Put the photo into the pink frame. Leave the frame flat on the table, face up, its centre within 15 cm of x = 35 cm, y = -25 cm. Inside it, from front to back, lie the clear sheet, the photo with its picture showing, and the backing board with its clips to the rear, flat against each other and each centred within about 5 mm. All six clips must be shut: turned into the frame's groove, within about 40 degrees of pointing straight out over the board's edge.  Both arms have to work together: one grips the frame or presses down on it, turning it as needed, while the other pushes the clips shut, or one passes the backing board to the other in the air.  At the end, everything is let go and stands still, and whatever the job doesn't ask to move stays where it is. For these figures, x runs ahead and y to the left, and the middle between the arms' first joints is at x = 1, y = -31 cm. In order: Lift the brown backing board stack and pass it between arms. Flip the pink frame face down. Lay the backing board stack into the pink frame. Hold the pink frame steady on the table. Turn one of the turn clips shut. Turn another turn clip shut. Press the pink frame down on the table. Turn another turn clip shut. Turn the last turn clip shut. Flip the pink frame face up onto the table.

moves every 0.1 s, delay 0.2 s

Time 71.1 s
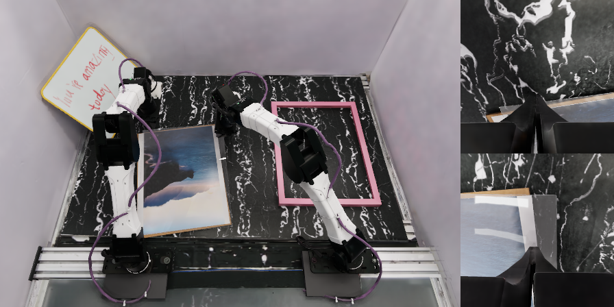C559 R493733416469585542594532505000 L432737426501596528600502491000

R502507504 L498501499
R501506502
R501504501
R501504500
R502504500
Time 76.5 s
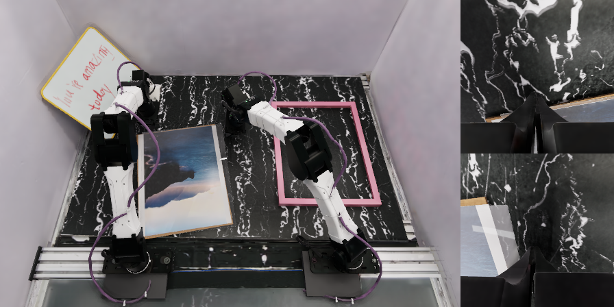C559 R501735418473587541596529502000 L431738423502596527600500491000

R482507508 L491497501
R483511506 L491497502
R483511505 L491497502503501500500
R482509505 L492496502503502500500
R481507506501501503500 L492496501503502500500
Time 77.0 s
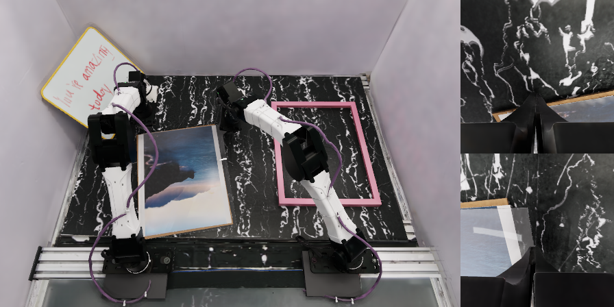C559 R498734419473587541596529503000 L428738422502596527600501492000

R481507506501501503500 L492496501503502500500
R484507506501501503500 L495497502503501500500
R487509505 L498497503
R490509504 L500498504
R489508506501501503500 L501498504
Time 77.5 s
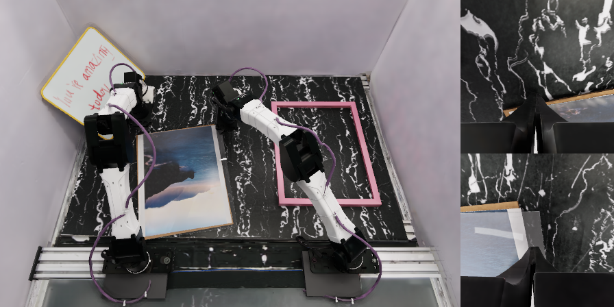C559 R495734419473587541596529502000 L425738421501596527600501492000

R489508506502501503500 L501498504
R489507506502500503500 L501498504
R490507505502500503500 L501498504
R491505505502500503500 L501498503
R493505503 L500498502
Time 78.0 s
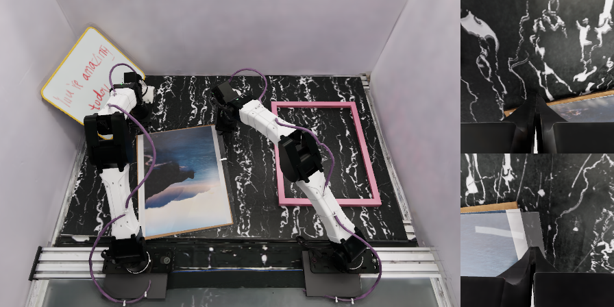C559 R494734420472587541595530502000 L425738422501596528600502491000

R496505501
R499505499
R501505498
R502505498
R502505497
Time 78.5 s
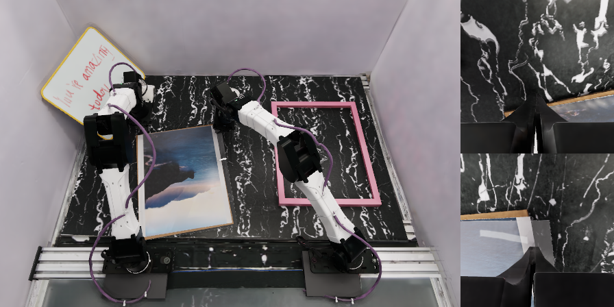C559 R492734421470585544595532502000 L426737422502596529600501490000

R502505497
R502505497
R502505497
R502505497
R502505497
R502495497
R502485497
R508486483496498499500
R515487470494497499500
R519488460493497499500
R523488450490496498500
R522489450491495498500
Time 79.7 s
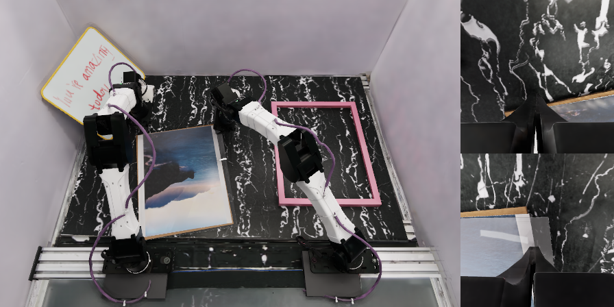C559 R494734416470586541595532502000 L425737422502596529600501491000

R520489452492495499500
R520489452492495499500
R517488456493494500500
R513485462495494501500
R510480468497495502500
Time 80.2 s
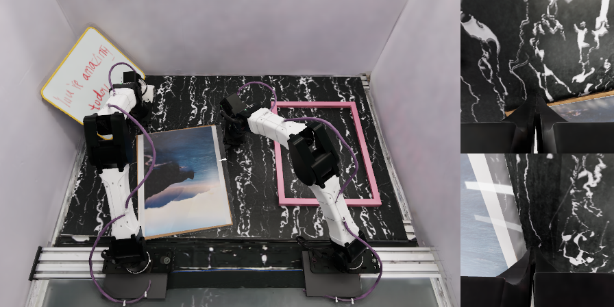C559 R503737400472591530596529500000 L425737422502596529600501491000

R506479476499495502500
R502484485500496502500
R499487492502497502500
R498490494502497502500
R497492494502497502500
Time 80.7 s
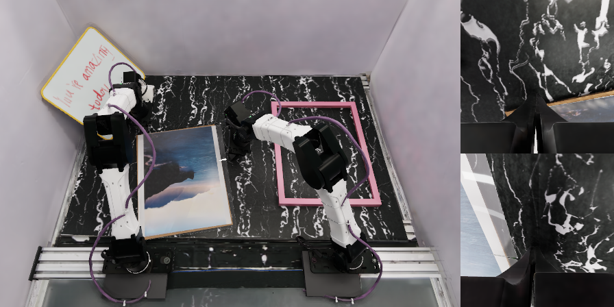C559 R506737393471593525596530501000 L425737422502596529600501491000

R497495494502497501500
R497498495501497501500
R497501495501497501500
R497502494501497501500
R497502494501497501500
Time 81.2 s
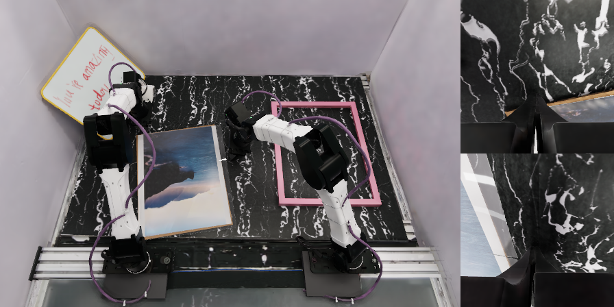C559 R505737393470592525595530501000 L425737422502596529600501491000

R497501494
R498501494
R498502494
R498502494
R498502494
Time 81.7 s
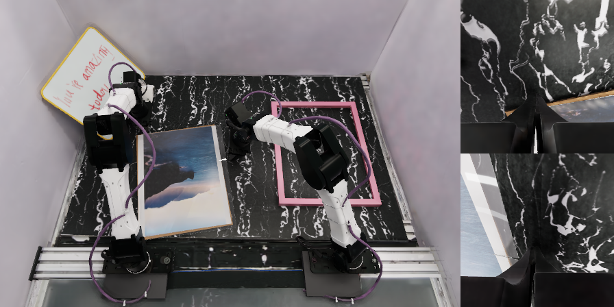C559 R505737393469592526595531502000 L425737422502596529600501491000

R498502494
R498501494
R498501494
R498502494
R498502494
R498501494
R499502494
R493502495
R488502497
R487501498
R485501499
R488501499
R490501499
R491501499
R490501500
R490501500
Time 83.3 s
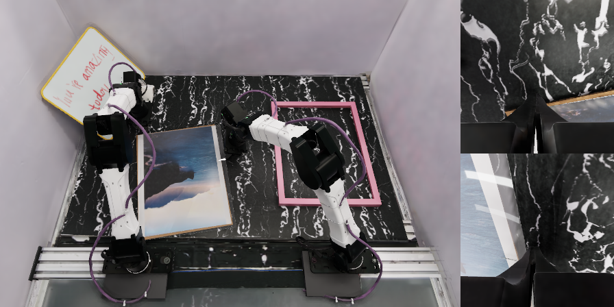C559 R501737394468591526595532504000 L425737422502596529600501491000

R490501500
R490501500
R490501500
R492501499
R495501498
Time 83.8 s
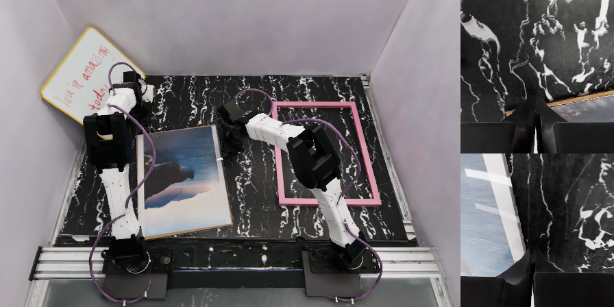C559 R498737395468591525595532505000 L425737422502596529600501491000

R497501497
R498501497
R498501497
R498501498
R499502498
R499501498
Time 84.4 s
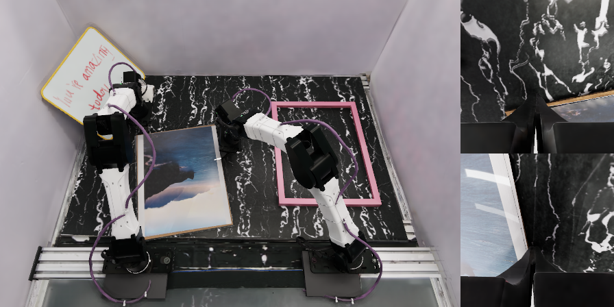C559 R497737395468591526595532504000 L425737422502596529600501491000

R499501498
R499501498
R499501498
R499501498
R499501498
R504498499
R509493500
R511476500
R512458500
R512457500
R509456503
R501453504505497504500
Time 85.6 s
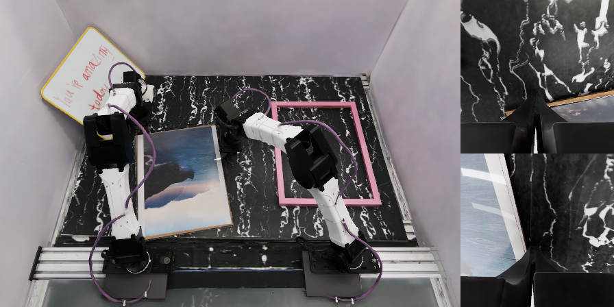C559 R499736393472593522596528503000 L425737422502596529600501491000

R496450502508495505500
R484444493514487506500
R472437484519479507500
R462436471524471508500
R458440463527466508500
